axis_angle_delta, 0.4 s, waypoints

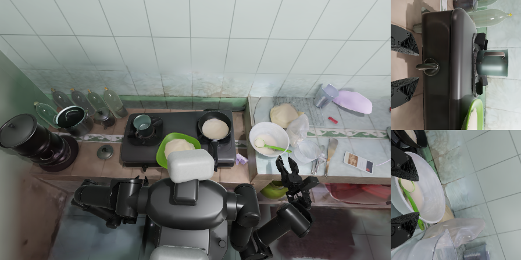R 293 -487 358, 97 5 -23, -2 -96 -29, 54. L 207 320 109, 97 0 -26, 0 -100 0, 38. Camera -128 -41 1395, 47 3 -88, 6 -100 0

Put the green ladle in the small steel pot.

right position: 0.4 -3.4 -1.7; rotation: 0.97 0.05 -0.24 31.2; gripper: 4.3
left position: 0.0 0.0 -0.1; rotation: 0.00 0.28 0.96 0.2; gripper: 3.8
